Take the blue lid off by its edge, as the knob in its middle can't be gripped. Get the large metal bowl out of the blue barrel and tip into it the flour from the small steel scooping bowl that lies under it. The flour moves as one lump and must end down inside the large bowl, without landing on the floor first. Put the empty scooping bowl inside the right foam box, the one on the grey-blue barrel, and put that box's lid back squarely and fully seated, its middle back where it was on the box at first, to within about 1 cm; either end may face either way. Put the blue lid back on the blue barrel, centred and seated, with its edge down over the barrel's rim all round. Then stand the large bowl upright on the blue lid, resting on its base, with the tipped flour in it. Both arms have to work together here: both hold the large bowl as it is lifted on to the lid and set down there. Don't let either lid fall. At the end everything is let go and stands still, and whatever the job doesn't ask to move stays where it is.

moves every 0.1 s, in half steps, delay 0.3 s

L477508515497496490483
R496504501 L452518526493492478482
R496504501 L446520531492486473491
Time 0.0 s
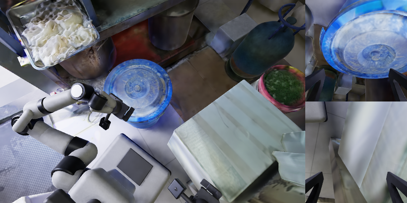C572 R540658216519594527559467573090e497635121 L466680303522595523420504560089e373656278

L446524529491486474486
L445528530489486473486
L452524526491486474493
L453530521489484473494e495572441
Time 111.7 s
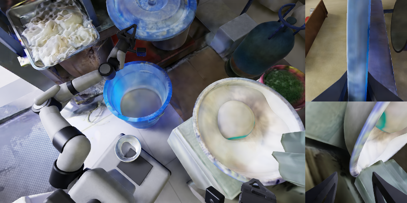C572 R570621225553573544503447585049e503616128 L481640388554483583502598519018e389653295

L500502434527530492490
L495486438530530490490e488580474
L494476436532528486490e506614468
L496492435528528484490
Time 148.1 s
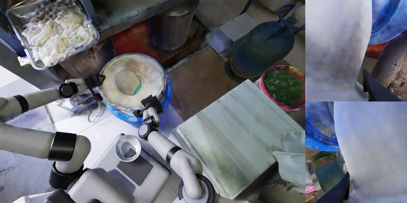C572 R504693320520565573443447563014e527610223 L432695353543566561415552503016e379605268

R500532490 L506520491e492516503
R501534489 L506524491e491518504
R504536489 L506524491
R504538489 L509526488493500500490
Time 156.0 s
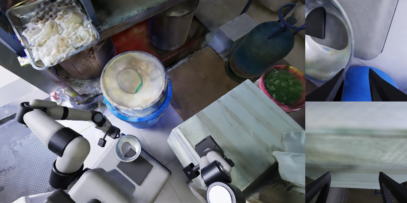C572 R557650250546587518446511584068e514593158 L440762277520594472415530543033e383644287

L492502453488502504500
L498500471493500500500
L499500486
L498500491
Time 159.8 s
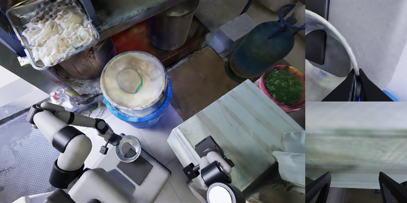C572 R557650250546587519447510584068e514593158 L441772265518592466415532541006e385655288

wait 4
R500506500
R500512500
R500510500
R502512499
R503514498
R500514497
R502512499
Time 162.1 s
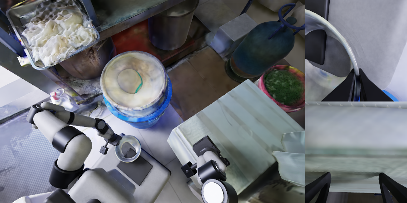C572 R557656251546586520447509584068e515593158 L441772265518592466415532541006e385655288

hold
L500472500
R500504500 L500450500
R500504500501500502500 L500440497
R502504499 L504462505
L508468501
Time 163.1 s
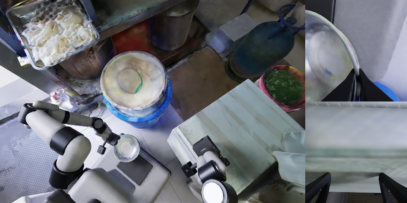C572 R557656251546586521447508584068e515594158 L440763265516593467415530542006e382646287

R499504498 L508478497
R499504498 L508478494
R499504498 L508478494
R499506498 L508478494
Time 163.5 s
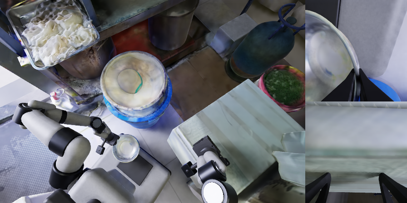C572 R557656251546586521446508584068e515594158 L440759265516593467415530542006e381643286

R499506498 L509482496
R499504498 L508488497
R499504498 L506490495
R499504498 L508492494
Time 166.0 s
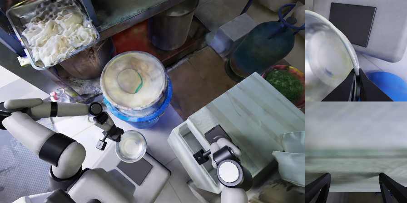C572 R570657262546586522447507585068e522593171 L453724267519587455416538538006e380626281

R528510524 L525432513496500498495
R528510524 L525434516497500500495
R529510525 L525434519496500501495
R531510524 L526432518496500501495
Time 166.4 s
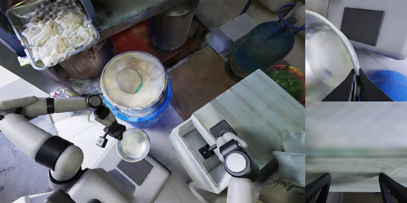C572 R577658267546586522447507584068e526594177 L459708268520584450416541536006e380622280

R532510526 L528434517496500498495
R532510526 L526434518496500498495
R532510526 L527432515496502498495
R532510526 L528432517496502498495
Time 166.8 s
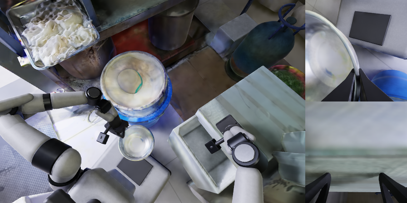C572 R583659272546586522447507584068e529595184 L464694270520582446416543534006e380619279

R532510526 L529432515496500498495
R532510526 L529432515497498500495
R531510527 L529432515497498500495
R531510527 L533432513497496500495
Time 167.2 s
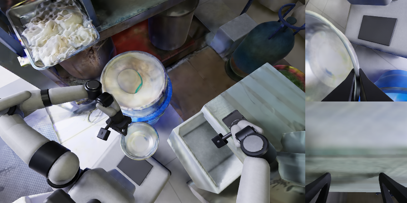C572 R590659276546586521447507584068e531597190 L468682271520579443417545533006e381618280

R531510527 L534434509497492502495
R532510526 L536434505500492503495
R531510527 L539434498501488504495
R531510527 L541436494502484506495
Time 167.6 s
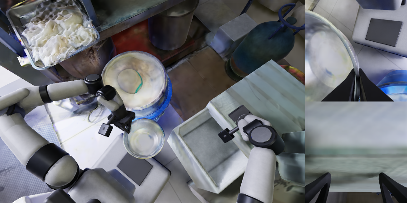C572 R598660282546586521447507584068e534601199 L475667272521577440416546529006e383616281

R531510527 L541436491505484506495
R516510518 L541436484505486506495
R500508507 L542436483503484508495
R496504501 L539442485502484506495
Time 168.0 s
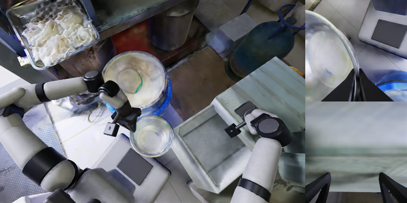C572 R605660286546586521447508584068e535605207 L483655271525578442412542520006e385613280

R496504501 L527460492502492503495
R497504500 L521468494504494502495
L520470497504490505495
L520466497502490503495
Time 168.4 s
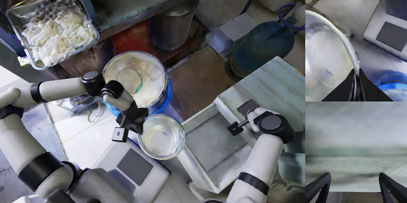C572 R606660287546586521447507585068e535607211 L490645267527580446409539512006e387609280

R497502502 L518470497501494502495
R497502502 L514478499501494502495
R497502502 L514480505503494500495
L510480507503494500495
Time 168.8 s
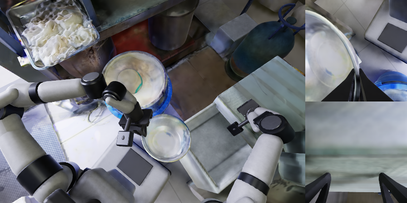C572 R606660287546586521447507585068e535607211 L493640264527581447407536508006e389608280

L510480507
L510480507501494502495
L510482507501494502495
L509484508
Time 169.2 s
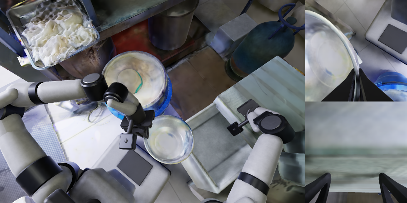C572 R606661287546586521447508585068e535607211 L495638263527581448407535506006e391607280

L506488508
L503490510
L503490510
L503490510
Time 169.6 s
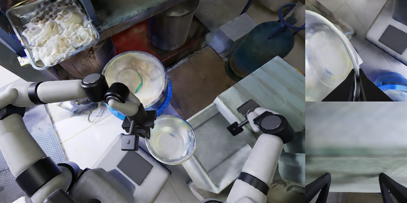C572 R606661287546586521447508585068e535607211 L496637263527581449406534504006e392606280

L503492510
L502494509
L501498504
hold
hold
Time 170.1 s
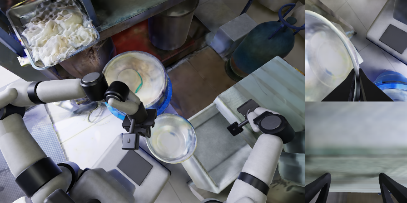C572 R606661287546586521447508585068e535607211 L496636264528582450406534503006e392606280

hold
L528500491505496506495
L554500479509494516495
L568502468513498517495
L542502476510502510495
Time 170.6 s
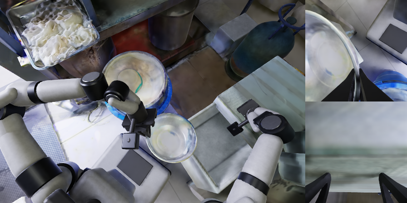C572 R606661287546586521447508585068e535607211 L498636264528582450405533501006e395605282

L543502480510500510495
L555502483514494515495
L569504472515496516495
L539504472510502510495
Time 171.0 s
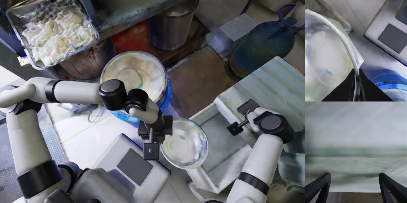C572 R606661287546586521447508585068e535607211 L508635259520587455403523501006e408603285

L541506478510500510495
L555508486512494516495
L571508478513494517495
L542506476510500510495
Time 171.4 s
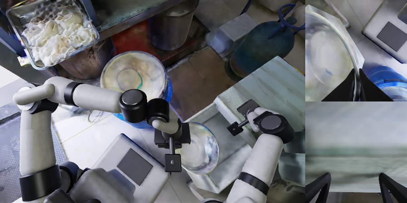C572 R606661287546586521447508585068e535607211 L518635255513591461401514499006e423600285

L537522489509500506495
L544540509509498506495
L538536514506496505495
L526540508e522504493
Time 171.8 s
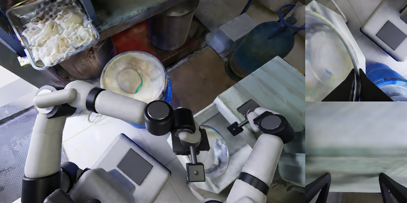C572 R606661287546586521447508585068e535607211 L528637250507594467400506498006e436599283

L528550517503500498495e519508498
L535560526504498495495
L534560522
L535562523502502496495
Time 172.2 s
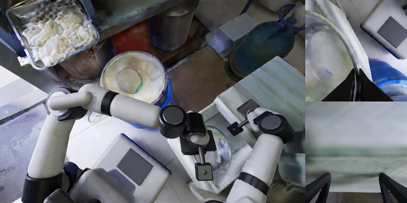C572 R606661287546586521447508585068e535607211 L535646253505595469400504496006e443601282

L534564522502502496495
L534564522502500496495
L534564522502500496495
L535562519502502496496
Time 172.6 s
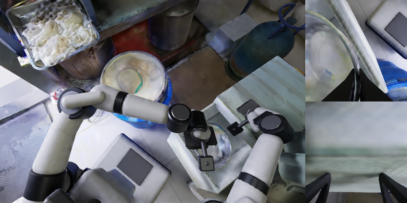C572 R606661287546586521447508585068e535607211 L542657257507595470400506496006e448606284

L535562519504502495495
L535564516
L534564512
L531564504500502500495
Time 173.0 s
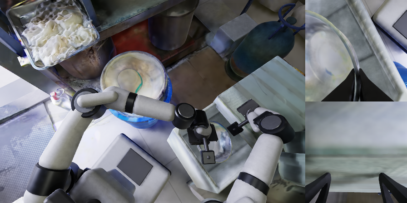C572 R606661287546586521447508585068e535607211 L548669261509595470400508496006e453612285

L529564498501502502495e534550502
L528564494500502503495e536550498
L528564491
L525562493501502504496
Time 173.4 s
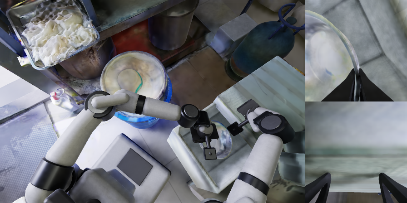C572 R606661287546586521447508585068e535607211 L555682263509595471400508496006e460620285

L526562491501502504496
L517538489
L510534490
L509534496503504500495
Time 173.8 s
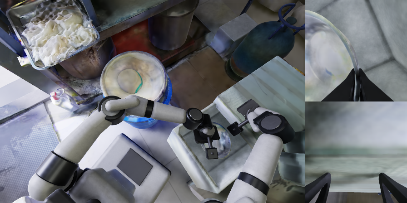C572 R606661287546586521447508585068e535607211 L560694263506595469400505494006e466627284

L509534496
L505530496
L503524498
L500524497
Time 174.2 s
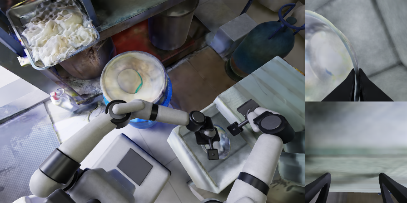C572 R606661287546586521447508585068e535607211 L562700262505595469400503495006e470632282

L502516499e501518504
L502512499e501516504
L500512497
L498514497
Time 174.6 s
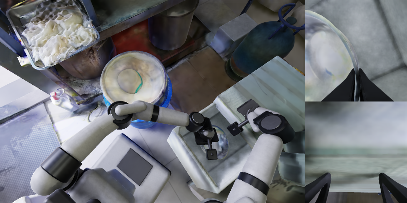C572 R606661287546586521447508585068e535607211 L562704262505595469400504495006e470634282

L498518497
L500518497
L502512496
L499510496
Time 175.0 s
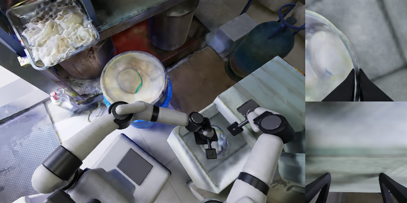C572 R606661287546586521447508585068e535607211 L562705262505595469400503495006e470636282

L498508497
L499508498
L499508498
L498508497
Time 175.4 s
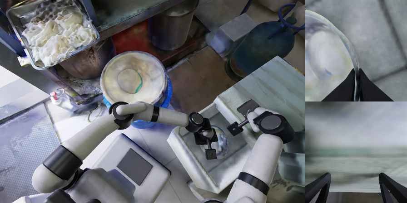C572 R606661287546586521447508585068e535607211 L562706262505595469400504495006e471636282

L499506498
L498504501
hold
hold
L500502500500500500528
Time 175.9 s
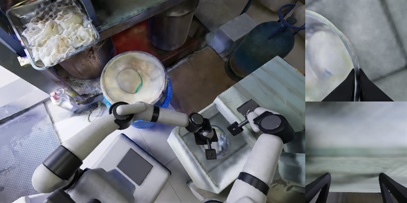C572 R606661287546586521447508585068e535607211 L563706262506595470400505496005e471636282

L500502500500500500528
L499500498498500501521
hold
hold
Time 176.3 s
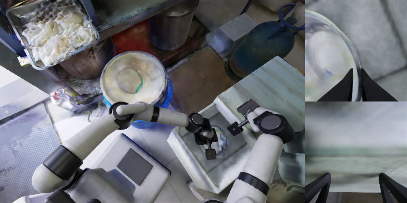C572 R606661287546586521447508585068e535607211 L563706262506595470400505496029e471636282

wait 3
L500498500
L499470508
L495444516
L484426512501500504500
L472426509502500509500
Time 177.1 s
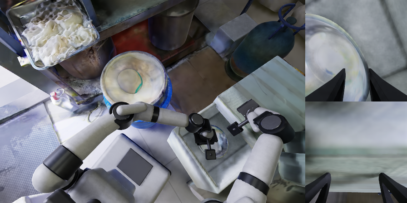C572 R606661287546586521447508585068e535607211 L562706262505595470400504496032e470635282

L472452503502500509500
L471454502502498509500
L462448499500498513500
L469456499500500510500
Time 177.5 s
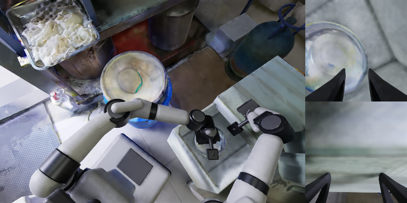C572 R606660287546586521447508585068e535607211 L559692262502595470400501498032e468629283

L473450508503494500500
L467444513505490496500
L472446519505490496500
L478444527504486489500
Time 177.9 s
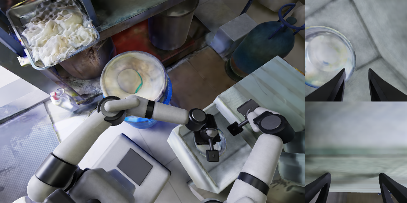C572 R606660287546586521447508585068e535607211 L553684260496595470400496498032e464622284

L473440528505484484500
L475440529508484484500
L468442527505486486500
L453446518500488490500
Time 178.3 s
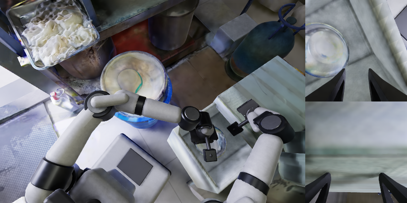C572 R606660287546586521447508585068e535607211 L547673263504596473400502491032e455616286

L448444517498488491500
L446446519500488493500
L443450514498492494500
L439454509496492495500
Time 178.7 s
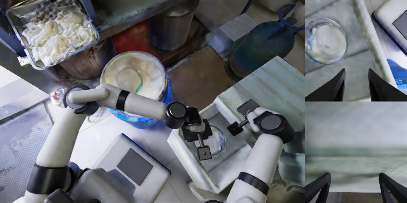C572 R606660287546586521447508585068e535607211 L540662265514596474402510484032e443609288

L459466512498494497500
R483502491 L458468514499494496500
R468500482 L448464514496494495500
R458498474 L438454517497492492500
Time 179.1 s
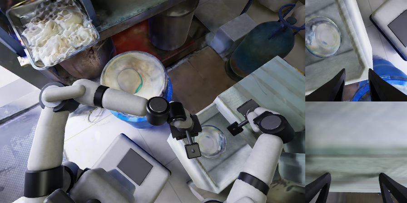C572 R606660287546586521447508585068e535606209 L529653267518595473403513480032e429604288

R476500478 L458466517498494494500
R476500475 L460480530501496494500
R471500472 L456486544500496493500
R461498469 L445484557500494490500e425516497
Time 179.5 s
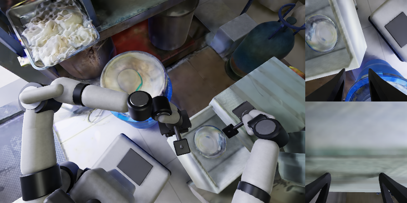C572 R600660284545586522446507584068e534603202 L520647269522593472404516476032e418602286

R477500477 L461490545500492493500e448516502
R476500478 L459502542
R469500473 L452504546
R460498470 L443502561499496498500
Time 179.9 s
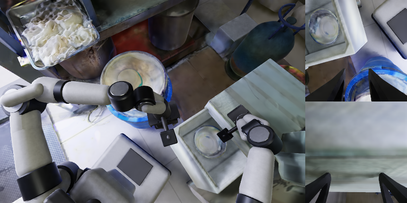C572 R594660280546586522446507584068e533599195 L512642277530592474406523475032e407603285

R475500477 L458502547
R476500475 L458502547
R469500473 L453500551
R460500470 L443500561
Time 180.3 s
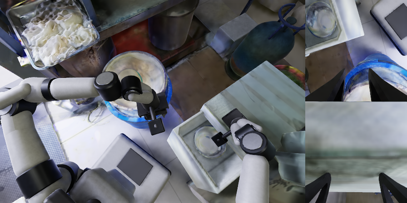C572 R588659276546586522446507584068e531597189 L504643285530591473406523474032e399605283

R475500477 L458500550
R475500477 L458500547
R469500473 L452500552499498498500
R459500469 L443502564
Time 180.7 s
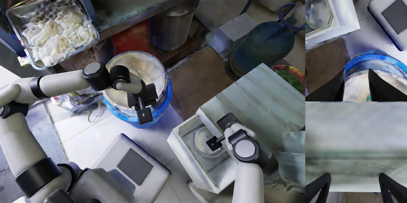C572 R582659272546586522446507584068e528595183 L495643293530591473406523474032e393606281

R475502477 L456502548498494501500
R473502478 L459500542
R469500473 L451498548499498498500
R457500467 L442500562
